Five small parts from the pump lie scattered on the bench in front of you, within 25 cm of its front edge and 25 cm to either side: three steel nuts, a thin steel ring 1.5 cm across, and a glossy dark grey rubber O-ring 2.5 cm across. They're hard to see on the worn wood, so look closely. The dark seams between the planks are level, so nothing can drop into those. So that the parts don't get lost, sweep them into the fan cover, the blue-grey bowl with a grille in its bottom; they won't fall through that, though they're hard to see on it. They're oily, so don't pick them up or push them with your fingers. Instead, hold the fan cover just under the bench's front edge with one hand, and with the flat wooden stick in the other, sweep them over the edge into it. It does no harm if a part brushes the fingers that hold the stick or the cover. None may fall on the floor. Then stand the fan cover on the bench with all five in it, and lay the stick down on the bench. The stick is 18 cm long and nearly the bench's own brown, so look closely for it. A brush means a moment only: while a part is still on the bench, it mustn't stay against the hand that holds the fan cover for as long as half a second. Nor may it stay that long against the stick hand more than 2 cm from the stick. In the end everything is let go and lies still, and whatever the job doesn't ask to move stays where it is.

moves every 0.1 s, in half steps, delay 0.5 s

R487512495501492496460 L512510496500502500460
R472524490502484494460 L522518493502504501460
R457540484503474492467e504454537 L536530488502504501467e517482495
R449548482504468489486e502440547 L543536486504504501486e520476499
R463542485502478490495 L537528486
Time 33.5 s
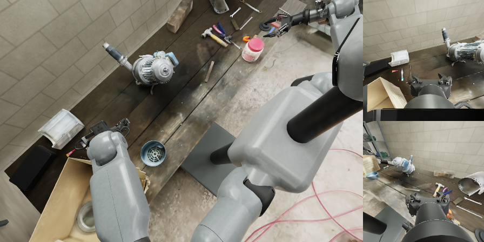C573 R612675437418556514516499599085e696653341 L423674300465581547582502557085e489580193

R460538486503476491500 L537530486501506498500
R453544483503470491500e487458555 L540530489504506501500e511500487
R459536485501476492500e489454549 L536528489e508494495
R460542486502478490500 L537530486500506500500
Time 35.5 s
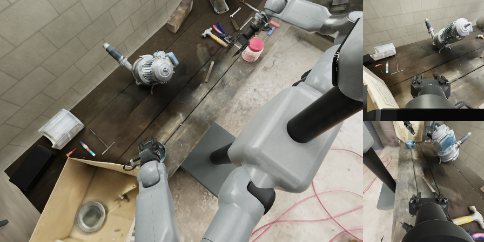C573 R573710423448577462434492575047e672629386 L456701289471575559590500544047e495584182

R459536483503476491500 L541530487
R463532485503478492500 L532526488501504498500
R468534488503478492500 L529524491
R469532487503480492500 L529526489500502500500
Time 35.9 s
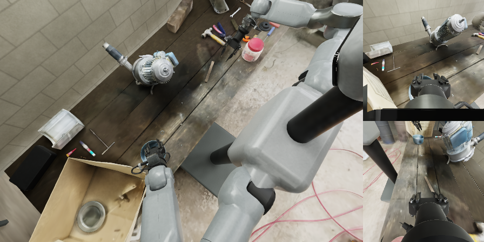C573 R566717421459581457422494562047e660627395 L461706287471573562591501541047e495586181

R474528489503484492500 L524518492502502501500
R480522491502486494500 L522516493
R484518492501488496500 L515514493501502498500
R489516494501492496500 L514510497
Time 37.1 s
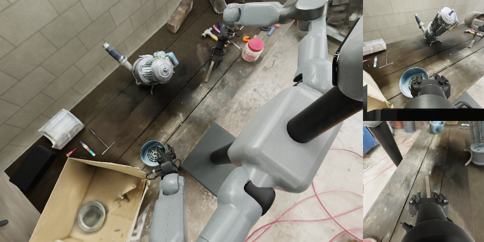C573 R552731416483586452407501536047e634625405 L474716283475571566593500536047e492591181

hold
hold
R500504500 L497504501
R499504502 L497506501
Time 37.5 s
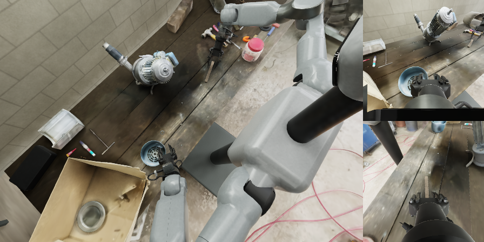C573 R550731416483586452406500534047e631625406 L475717282475571566593500536047e491591181

R499506504 L495510502
R499508504 L493510502
R497508501498502499500 L491510501
R497506501e489490502 L493510502
R497506501e489488502 L495510502
R499504504 L495510502
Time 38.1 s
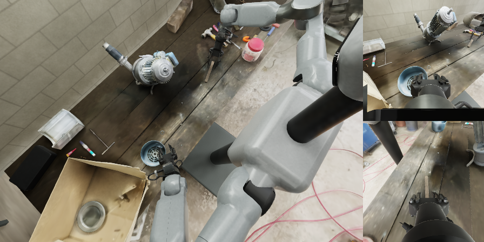C573 R550732416484586453406500533047e630625406 L475718282475571566593499536047e491593180

R497504503 L496512501
R497506503 L496512501
R497506501 L496510499
R498506499500502500500 L496510501
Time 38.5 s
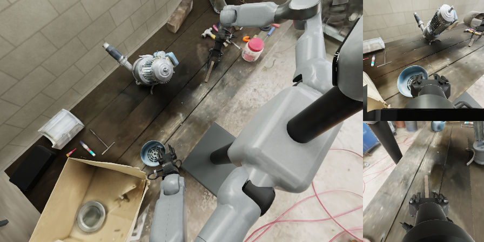C573 R550734416484586452406501534047e629625406 L475720283475571566593499536047e490596179

R498508499 L497512501
R501508498 L498512499
R501508498 L498510499
R498508499e491492501 L496512499
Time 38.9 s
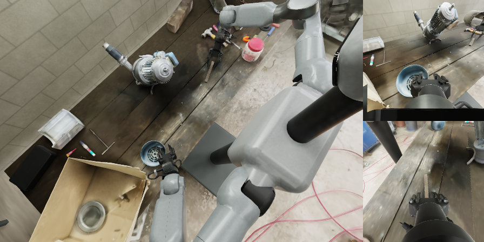C573 R550735417484586452406501534047e627624406 L474722283475571566593499536047e490599178

R500506500e491490501 L496508501
R500504500 L496506501
R497504501 L497506501
R498506499 L498508499
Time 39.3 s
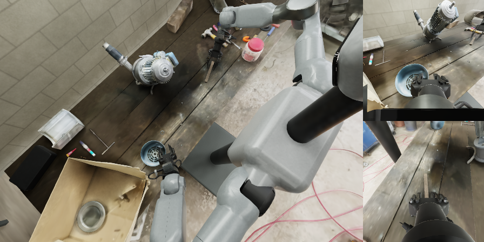C573 R549736417483586452406501535047e627625406 L475725283475571566593499536047e489602177

R498508499 L498508499
R500500500 L500500500
R500500500 L500500500
hold
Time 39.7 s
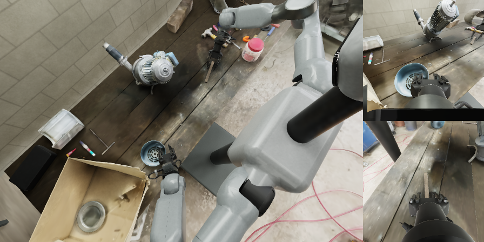C573 R550738417483586452406501535047e626624406 L474727283475571566593499536047e489604177

hold
R500494500
R500486500
R500488500500500500460 L500500500500500500460
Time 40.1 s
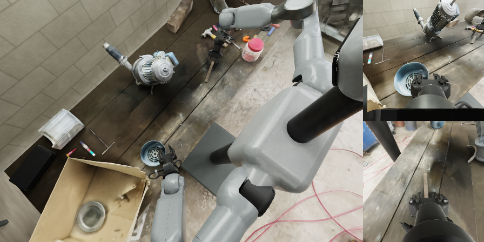C573 R549738417483586452406501535047e625624406 L475727283475571566593499536047e489605176

R500494500499500502460 L500500500500500500460
R500498500499500502465 L500500500500500500465
R500498500500500500483 L500500500500500500484
R500498500500500500483
R500498500500500500483
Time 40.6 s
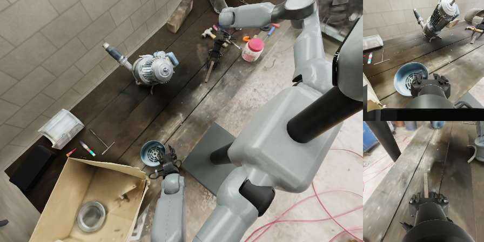C573 R549736417483586452406501535035e625624406 L475727283475571566593499536036e489605176

hold
R498488499 L500490500
R498478499 L500480500
R497462501 L499464502
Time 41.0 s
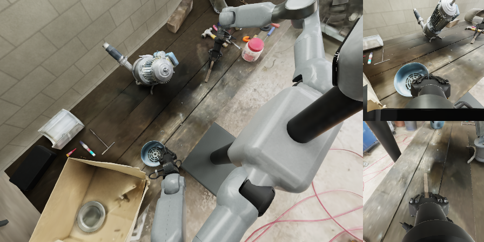C573 R549736417483586452406501535018e626623406 L474727283475571566593499536006e489603177

R497454501 L501452503
R497468501 L501466504
R497488501 L503488503
hold
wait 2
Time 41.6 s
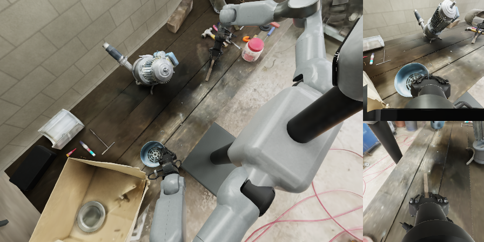C573 R550730417484586452406502535018e627622406 L474721282475571565593499536005e490599179

hold
R493500491500502500490 L522498497500510500496
R483500483 L546500491500518500496
R477500477499504502490 L563502484500522500496
